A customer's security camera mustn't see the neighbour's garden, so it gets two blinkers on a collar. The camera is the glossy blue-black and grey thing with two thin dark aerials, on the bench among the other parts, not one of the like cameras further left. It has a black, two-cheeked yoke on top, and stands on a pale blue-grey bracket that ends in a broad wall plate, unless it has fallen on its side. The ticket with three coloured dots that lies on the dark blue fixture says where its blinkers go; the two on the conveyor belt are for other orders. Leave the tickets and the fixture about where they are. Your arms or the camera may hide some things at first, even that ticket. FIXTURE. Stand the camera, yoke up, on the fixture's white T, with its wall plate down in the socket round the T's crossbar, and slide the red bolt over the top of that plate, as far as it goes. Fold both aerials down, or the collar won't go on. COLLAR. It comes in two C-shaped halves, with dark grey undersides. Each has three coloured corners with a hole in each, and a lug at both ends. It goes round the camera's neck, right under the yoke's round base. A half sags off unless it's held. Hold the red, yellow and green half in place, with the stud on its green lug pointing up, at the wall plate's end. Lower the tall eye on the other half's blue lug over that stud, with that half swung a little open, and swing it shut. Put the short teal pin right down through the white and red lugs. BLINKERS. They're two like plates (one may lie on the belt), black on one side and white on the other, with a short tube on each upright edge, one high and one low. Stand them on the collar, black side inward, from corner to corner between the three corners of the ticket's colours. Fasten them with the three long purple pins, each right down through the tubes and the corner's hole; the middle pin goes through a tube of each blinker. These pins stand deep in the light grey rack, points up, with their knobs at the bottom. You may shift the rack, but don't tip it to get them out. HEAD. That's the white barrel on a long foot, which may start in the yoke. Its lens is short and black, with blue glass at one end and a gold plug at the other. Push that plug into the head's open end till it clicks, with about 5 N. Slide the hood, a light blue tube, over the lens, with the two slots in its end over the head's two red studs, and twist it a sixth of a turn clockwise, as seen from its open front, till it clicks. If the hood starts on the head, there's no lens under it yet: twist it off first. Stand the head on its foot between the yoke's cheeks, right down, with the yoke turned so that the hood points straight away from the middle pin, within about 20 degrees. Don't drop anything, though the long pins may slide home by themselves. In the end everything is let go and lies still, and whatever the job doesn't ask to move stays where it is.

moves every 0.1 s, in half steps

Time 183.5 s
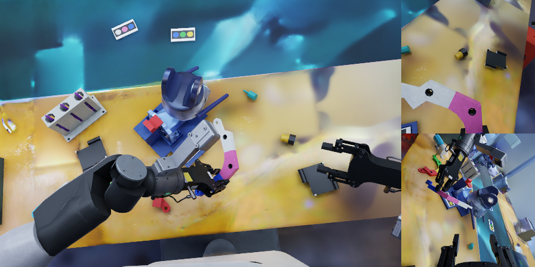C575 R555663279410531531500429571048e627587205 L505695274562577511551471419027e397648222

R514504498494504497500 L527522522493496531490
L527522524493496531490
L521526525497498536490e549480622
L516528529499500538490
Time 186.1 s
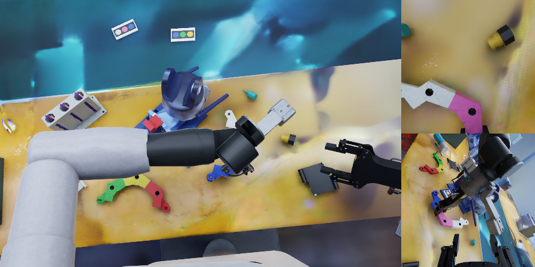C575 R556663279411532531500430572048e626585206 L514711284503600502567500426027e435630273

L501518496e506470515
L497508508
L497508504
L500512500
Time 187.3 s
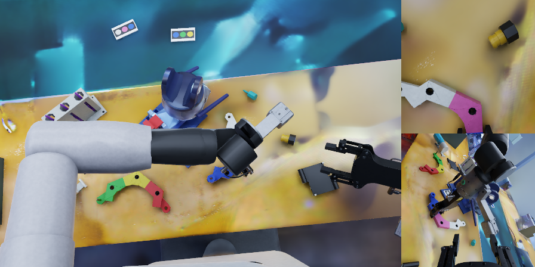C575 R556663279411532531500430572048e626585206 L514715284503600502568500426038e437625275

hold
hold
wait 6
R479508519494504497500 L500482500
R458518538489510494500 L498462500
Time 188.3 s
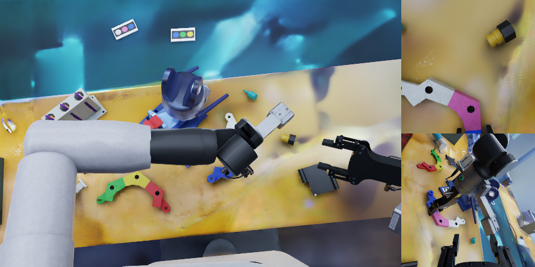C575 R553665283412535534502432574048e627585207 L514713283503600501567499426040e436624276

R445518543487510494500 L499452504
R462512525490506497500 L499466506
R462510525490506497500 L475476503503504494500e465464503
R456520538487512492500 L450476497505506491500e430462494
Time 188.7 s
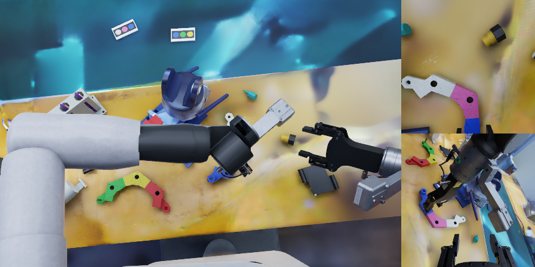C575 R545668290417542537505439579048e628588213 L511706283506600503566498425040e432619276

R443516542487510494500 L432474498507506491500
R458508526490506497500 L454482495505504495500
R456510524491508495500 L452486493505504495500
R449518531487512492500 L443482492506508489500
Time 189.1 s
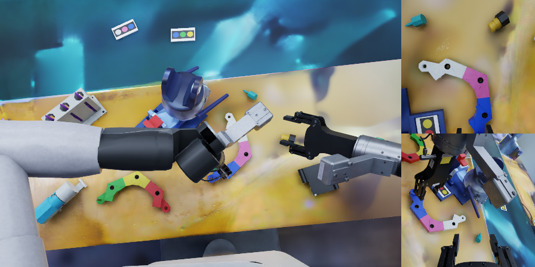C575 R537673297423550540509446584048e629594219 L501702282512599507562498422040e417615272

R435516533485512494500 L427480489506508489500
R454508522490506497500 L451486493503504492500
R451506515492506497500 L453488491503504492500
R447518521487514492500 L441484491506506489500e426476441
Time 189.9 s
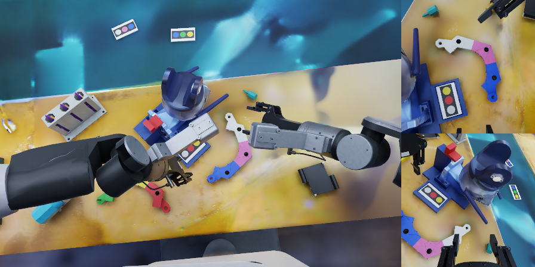C575 R518681305437565541520462590048e625609239 L479696279527595512552496415040e388609248

R431516504485512494500 L424482491506504489500
R449508501490506497500 L451488493503502492500
R452508499492508497500e470548542 L448488495503502494500
R448520497487514492500e454562550 L441484491505506491500
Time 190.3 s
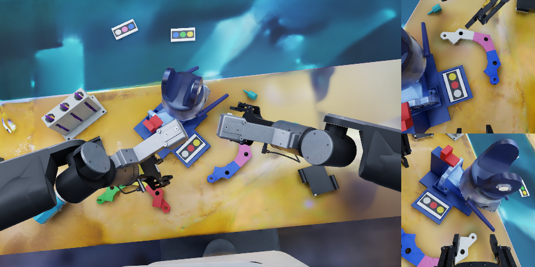C575 R509683306442571541525467591048e620617249 L469693278533593514548495413040e380604233

R431522486483512493500 L426482491506504489500
R453512491488506496500 L452488495503502492500
R451512487488508496500 L450488497505502493500
R448522482485514492500 L440482493508508489500
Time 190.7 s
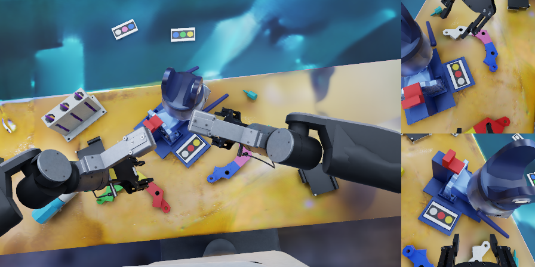C575 R498688303451579538533476592048e608630259 L457689276542589515542496409040e376601212

R430522470483512493500 L424482493506504489500
R452516479488508496500 L450488499503500492500
R451516475488508496500 L450490499505500493500
R450522469485514492500e424548519 L440484493507506491500
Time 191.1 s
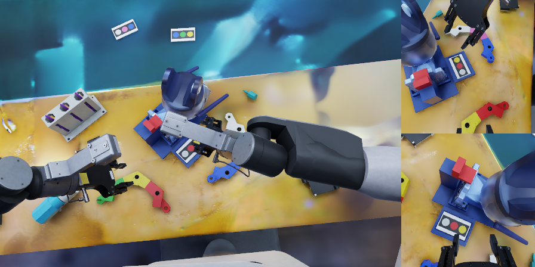C575 R490691300458584535538481591048e596642263 L448687274548586516538496408040e376601198

R432522456482514495500e412548520 L424482497505504491500
R455514475490508497500 L447486501505502493500
R456514467490506497500 L447488503505502493500
R455520461487512492500 L440484495506506489500
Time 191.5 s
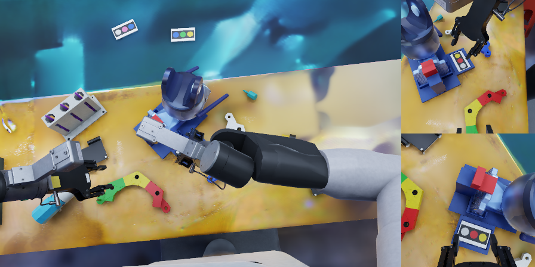C575 R479695292465589530546489588048e580650266 L435683272556581517533496406040e379600187

R441522449483512493500e424506525 L424484497507504491500
R458514466488508496500e456478540 L446488498505502495500
R467510475495506493500 L448488499505502493500
R461516462491510493500 L440482495508506489500
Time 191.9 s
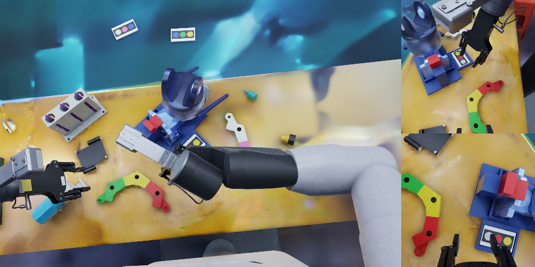C575 R470699283471593523553495585048e568649271 L424680271562576517529498404040e380600183

R453518449489510494500e436450553 L428484496507504491500
R467510473495506493500e453448548 L448488499505502495500e497486506
R476506484499504494500 L456490500505502495500e496484512
R477510480497506495500 L460494494503504494500
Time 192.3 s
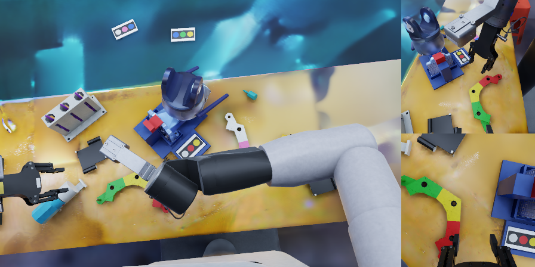C575 R463701275475595519557498582048e558642278 L413677270567572518525501403040e380598183

R477510478495506495500 L462496497501504494500
R482508485496504497500e467470519 L472494500
R485504490498504498500 L476496499502502498500
R491504493 L482494499503502496500
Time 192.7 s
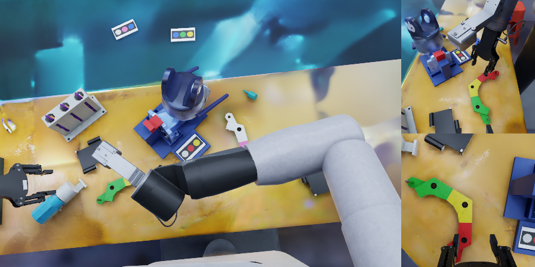C575 R460703271477596517559500581048e552639280 L408676269569570517523501403040e380598184

R489504492498502498500e477468517 L484496502
R491506491496502497500e477458523 L486498502502500498500e496486512
R492502501500502498500 L486496500503502496500e497486510
R492504499500504498500 L484500496
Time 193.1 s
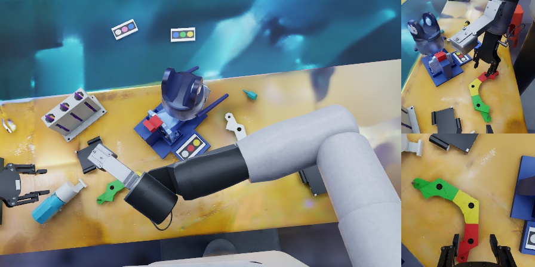C575 R457703269479596515561501580048e548634283 L405675269571568517522502402040e379597186

R494504497e482470514 L490500499
R498504498e488468514 L496500501
R503500510
R501500506
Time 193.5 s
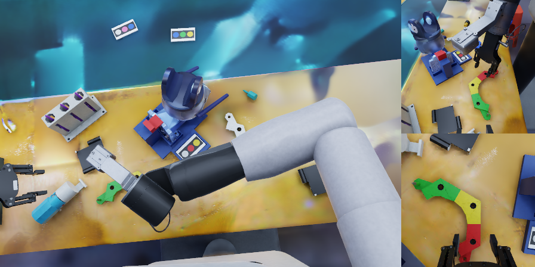C575 R457704268479597515561501579048e546630284 L404675269571568517522502402040e379597186

hold
hold
hold
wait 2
R497518504
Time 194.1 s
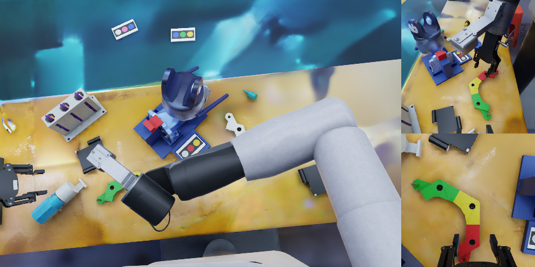C575 R457704269479597516561501579048e546630284 L404675269571568517522502402040e379597187

R493534505
R495536503
R496530499e490498499
R496524499e490494501
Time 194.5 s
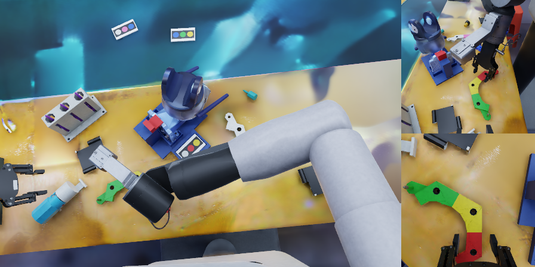C575 R455711269479597515561501579048e544631283 L404675269571568517522502402040e379597187

R497518506
R497514506
R498514502
R498514500
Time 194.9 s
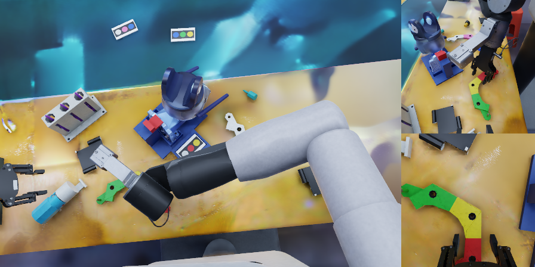C575 R455713271479597516562500579048e543631283 L404675269571568517522502402040e379597187

R498516500
R498512500
R500508498
R500502498
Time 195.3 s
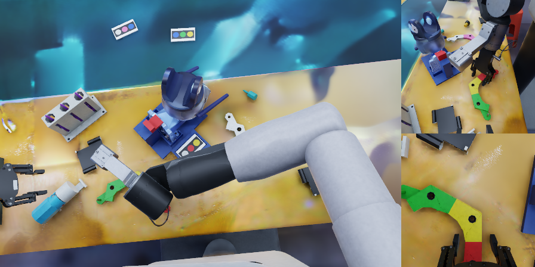C575 R454715271479597516562501579048e543632283 L404675269571568517522502402040e379597187

hold
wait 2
R500502498498500500460
R500500498498500500460
R500500500500500500464
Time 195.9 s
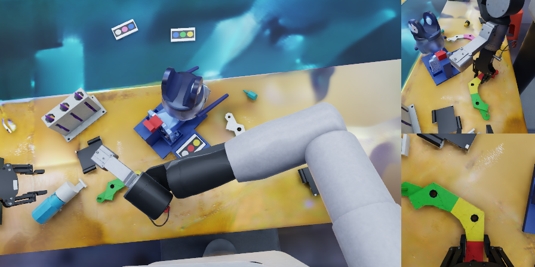C575 R454715271479597515561501579027e543632283 L404675269571568517522502402040e379597187

R500500500500500500474
R500500500500500500474
R500500500500500500474
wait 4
R502470498500498502490 L507494507512506504488
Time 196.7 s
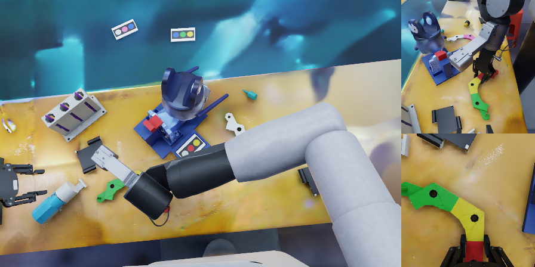C575 R455714270479597515561501579027e543632283 L404675269571568517521503402038e379597186

R504440499502494502490 L514490514523510507488
R501436504503494505490 L514488514521508505492
R499466506 L516486516525510506500
R501490504 L517486521531514510500
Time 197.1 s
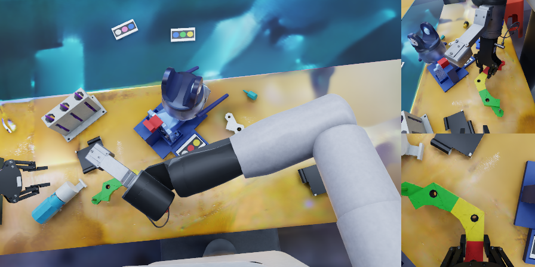C575 R455706270477596515559502581027e545628285 L407673272569568524512522403029e380597184

L521484521533514511500e504488488
L523482523535514509500e503486490
Re493484505 L522486517531516510500
Re493484505 L522484517531514510500
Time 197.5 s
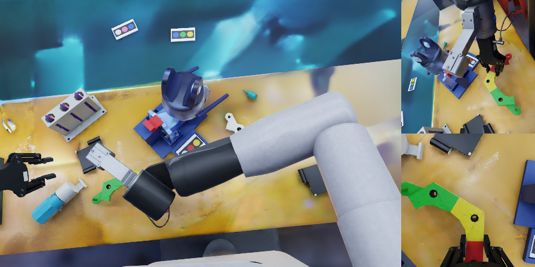C575 R455706270477596515559502581027e545627285 L411670277566567533499545411029e380595182

L523480522535514509500
L523482522533514509500
R505472495501490504490 L521484519529514508500
R513442494505480511490 L520486517527512508500
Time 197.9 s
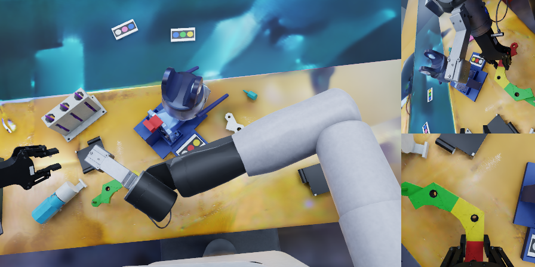C575 R455704269476596515557502582026e546626286 L415667281566563541488562423029e381596181

R514438500505482511490 L514488514521508505500
R515440510504480513490 L516486514523510505500
R512432516506474515490 L518486519529512508500
R512450518507484509490 L516488514520508505500
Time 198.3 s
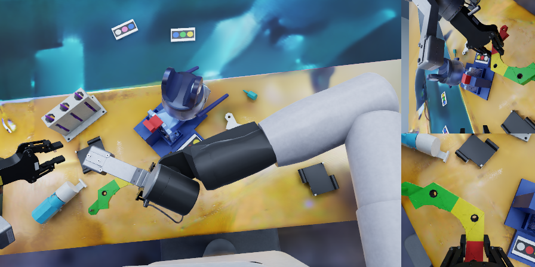C575 R458690270463592513540503591026e557618289 L418664284566559547478575438029e381598179

R505452525506482511490 L516486514521510505500
R501444533506474515490 L518484519529514508500
R505458533505486511490 L516486512520508503500e499498504
R501466538505486509490 L516488512520508505500e497494504
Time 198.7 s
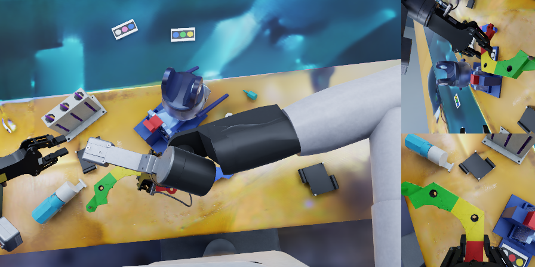C575 R458681275454588510526502597026e565613290 L421662287567554552470583453029e381599180

R493460546505476511490 L516492514525512510500
R497464550505486509490 L516490512520508505500
R496470556505488509490 L514488514518508503500
R489472559505480511490 L516486514521510505500
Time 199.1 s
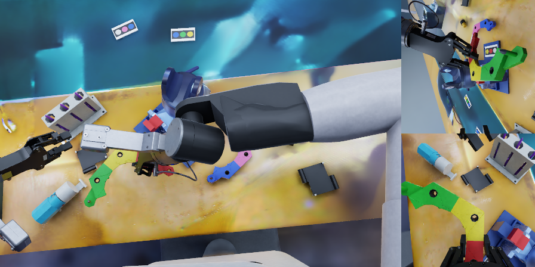C575 R456675282447585506512501599026e570610289 L423660289568550554464587466029e381600180

R490472569505484511490 L514488516521510507500
R486476569503486510490 L516488514521510505500
R486480571503484510490 L516486516523510505500
R486482571505486509490 L514488514521508505500
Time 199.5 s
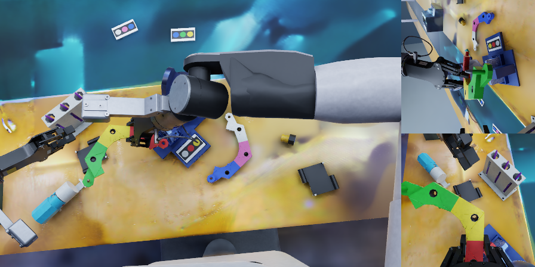C575 R453669297439579499497499600026e572605290 L426658293569543557457589485029e380601182

R493488549503492505490 L511492510514506504500
R491492537504494503490 L509494505510504503500e497492510
R489492535503492505490 L509492507512504502500e497490510
R491492533501492504490 L510496503510506503500
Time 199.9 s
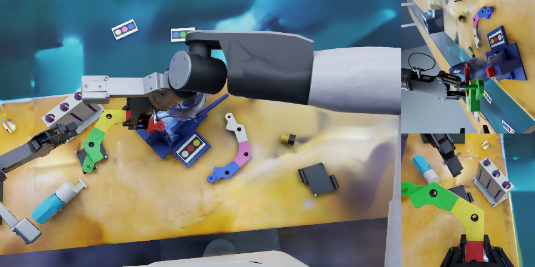C575 R451668304437577498492496600026e570602290 L428657294570540559455589493029e380600183

R494494529 L507498505508504503500
R493494523502496502490 L505496505508504501500
R493494517502496502490 L506498503506504501500
R498496516502496502490 L503498505
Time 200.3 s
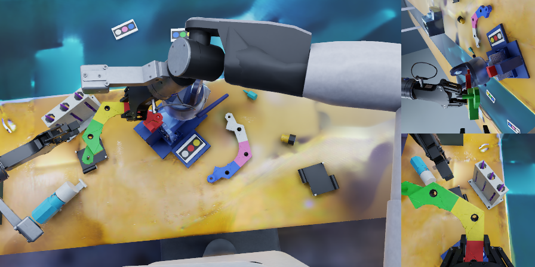C575 R449667308435576496489495599026e568601291 L429656295571539558453588499029e379600184

R496496516 L503496505504502501500
R495496518500496502490 L503496505506502501500
R496496516 L501496504506502501500
R498496512e498506500
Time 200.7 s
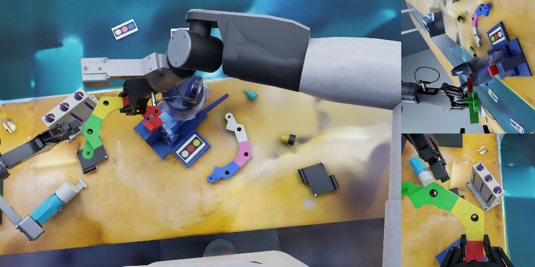C575 R449667311435576495487495599026e567600291 L429656296572538558452588502029e379601185

R499498504e500506500
R498498498
hold
hold
L514508512
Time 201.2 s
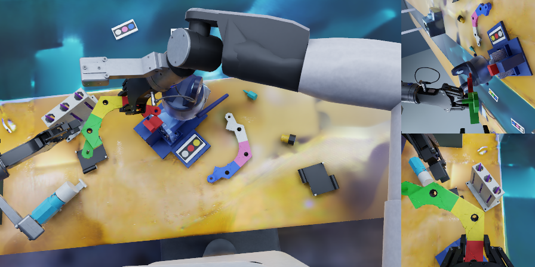C575 R448667311435576495487495599026e567601291 L430656296572537559452588503029e379601186

L525514524
L527514520
L522514515
L518512513
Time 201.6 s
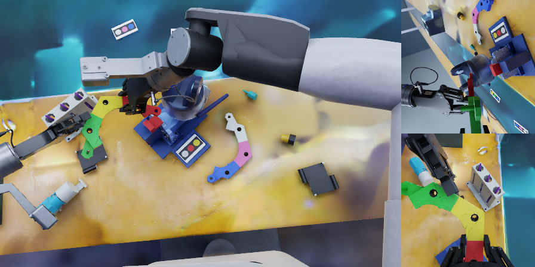C575 R449666311435575495486495599026e567601291 L434658300572537559452588503029e378601191

L515512510
L511510508
L509508505
L511508506
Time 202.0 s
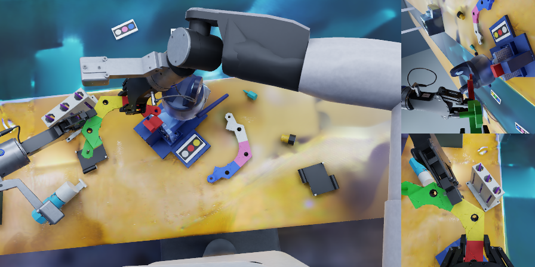C575 R449666311435575495486495599026e567601291 L436659303572537559452588503029e377601194

L511508506
L511508506
L508506503
L502504498
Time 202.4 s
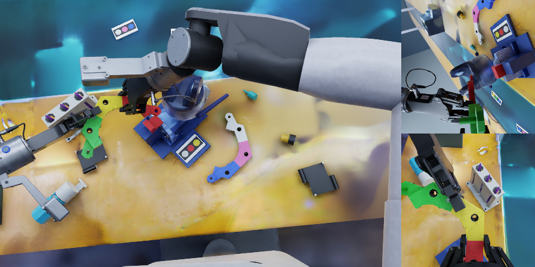C575 R449666311435575495486495599026e567601291 L438660304572537559452588503029e376601196

L500504498
L500504498
L500504498
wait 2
L500502500502500500472
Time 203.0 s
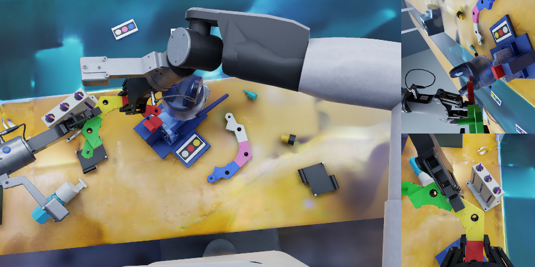C575 R449666311435575495486495599026e567601291 L438660304572537559452588503023e376601196

L500500500502500500472
L500500498500500500484
L502498498500500500486
L502498498500502500486
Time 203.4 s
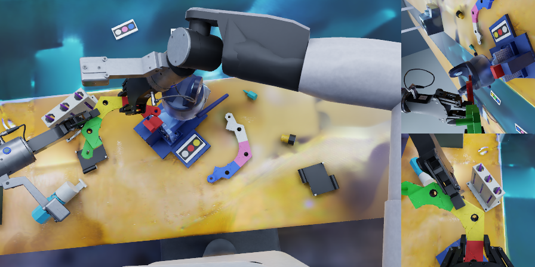C575 R448666311435575494486495599026e567601291 L438661304572537559452588503014e377601196

L500498500500502500486
hold
hold
hold
hold
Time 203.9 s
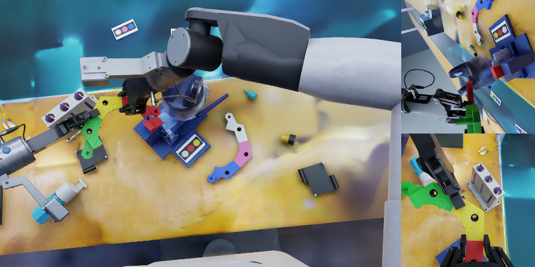C575 R448666311435575494486495599026e567601291 L438661304572537559452588503014e376601196

R500500502502500500514
R500500502502500500514
R502500500500500500511
hold
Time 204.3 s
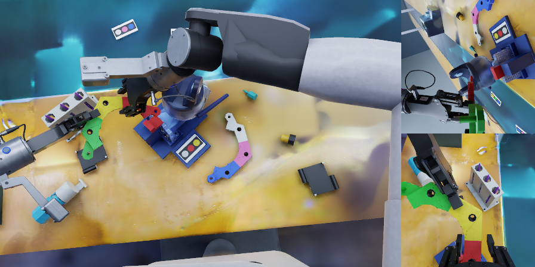C575 R449666312435575495487494599039e568601291 L438660304572537558452588503014e376601196

hold
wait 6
R518480501 L486516500
R536458503 L474532498
R550480493500506502500 L473536518495492489490
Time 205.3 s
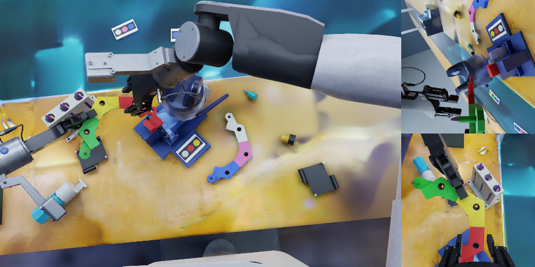C575 R453662311434575495487495599039e572599290 L435663305572535560454589504014e376601199

R554512475499510504500 L480530542493488479490
R552530465497508504500 L488526543495490479490
R548536464497510504500 L490532543492490483490
R548540462497510504500 L491536545493490481490
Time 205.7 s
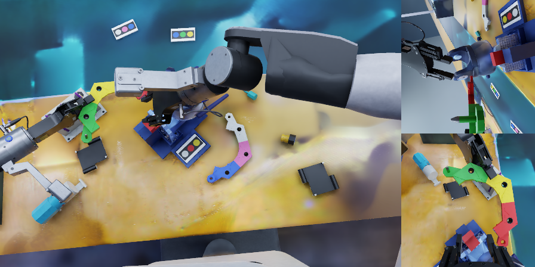C575 R463667305432573500494495600039e585603286 L432666315572526565468595497014e376602210

R549546456495510503500 L493536549493492481490
R532530474498508502500e537534479 L496530528494496489490
R530530472498506502500e536534477 L508536527495496493490
R537532469497510504500 L514546540495492493490
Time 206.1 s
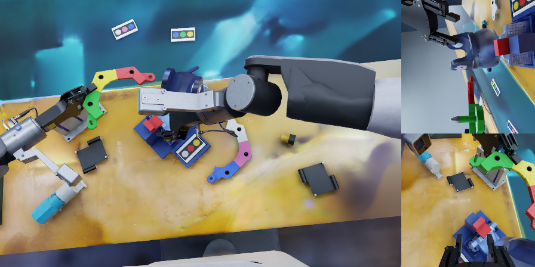C575 R470673300430572503500495600039e593608281 L432672324570521568477597493014e377605222

R546542460495510503500 L523554548493494493490
R533530470498506502500 L516540529495496495490
R534532473498508502500 L531532525499500494490e515530535
R539536469499510504500 L544530533501500490490
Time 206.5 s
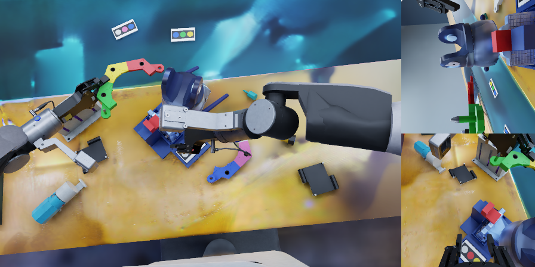C575 R478679294429570507506496600039e601612275 L437679332569519570482598491014e380610232

R548546458495510503500 L558532535502500488490
R533532470496508501500 L540526520501500494490
R534532473498508502500 L546516517501504494490
R539534467499510504500 L556510520501506492490
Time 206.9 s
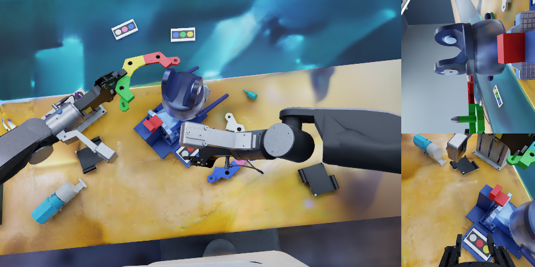C575 R484685289428568511512497599039e607614269 L445682337570514570487599493014e384615240

R550544459495512503500 L572510522501510492490
R535532471496506501500 L549508513501508496490
R535534471496508501500 L535516495
R541536466497510504500e529514452 L531524482500502498490
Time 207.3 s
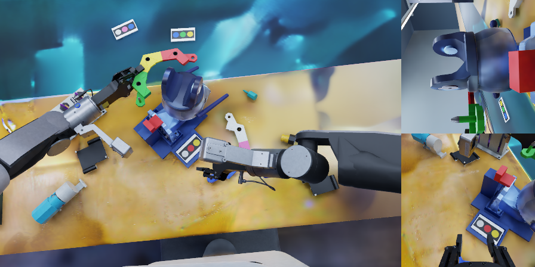C575 R493692282427566515519498598039e614616260 L456684340574511567490599495014e389619246

R548544458496510501500 L536528475
R532532472496508501500 L525522481
R526526475496506501500 L512514488
R525522479498506502500 L503506492
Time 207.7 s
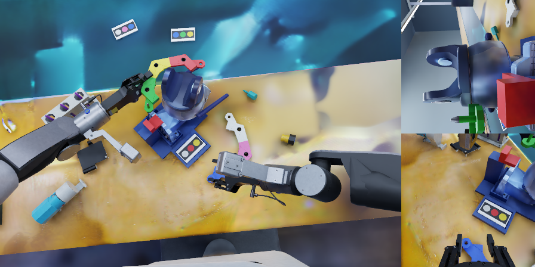C575 R499698277426565518524500597039e618617253 L460687338574510566491599495014e390621246

R525524479498506500500 L503504494
R521520483498506500500 L501504496
R516516484 L501506496
R512512488500502502500 L501504496
